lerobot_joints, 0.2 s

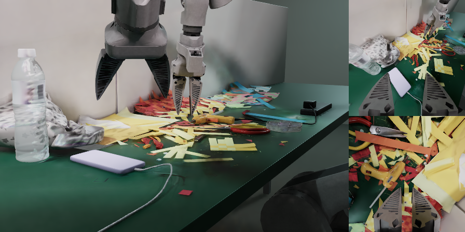R joints 24 2 -125 -51 18 -7 65, 626 -18 35, 17 -12 -98, 73 68 5, 35. L joints 108 74 -44 -99 -34 36 -65, 464 433 147, 45 -46 -76, -71 -70 0, 119. Camera -28 1022 239, 55 -82 -18, -83 -55 0
{"right_j1.pos": 24.3, "right_j2.pos": 2.0, "right_j3.pos": -125.4, "right_j4.pos": -50.7, "right_j5.pos": 17.8, "right_j6.pos": -7.3, "right_j7.pos": 64.6, "right_grip.pos": 29, "left_j1.pos": 108.4, "left_j2.pos": 74.1, "left_j3.pos": -44.4, "left_j4.pos": -98.8, "left_j5.pos": -34.3, "left_j6.pos": 35.8, "left_j7.pos": -64.7, "left_grip.pos": 99}

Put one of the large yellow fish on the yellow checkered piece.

{"right_j1.pos": 23.5, "right_j2.pos": 2.2, "right_j3.pos": -125.6, "right_j4.pos": -49.9, "right_j5.pos": 17.7, "right_j6.pos": -6.9, "right_j7.pos": 64.4, "right_grip.pos": 29, "left_j1.pos": 108.4, "left_j2.pos": 74.1, "left_j3.pos": -44.4, "left_j4.pos": -98.8, "left_j5.pos": -34.3, "left_j6.pos": 35.8, "left_j7.pos": -64.7, "left_grip.pos": 99}
